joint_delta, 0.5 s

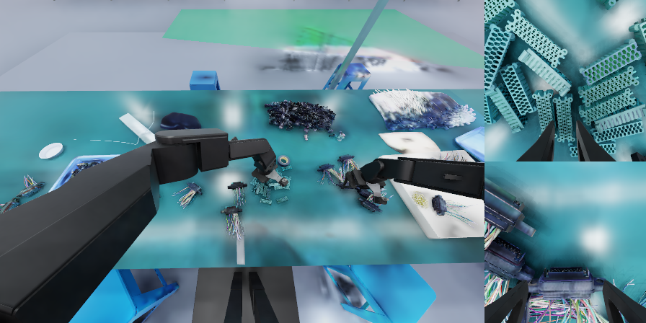R joints -58 64 111 -78 78 15 -40, 427 -473 50, -5 -1 -100, 6 100 -1, 69. L joints 53 1 -93 57 16 -58 -36, 468 -82 32, -6 -13 -99, -74 67 -4, 20. Torso joints 33. Base. Camera 219 25 628, 50 0 -87, 0 -100 0

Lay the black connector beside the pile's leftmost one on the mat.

R527489499515511483547499 L500500500500500500500501
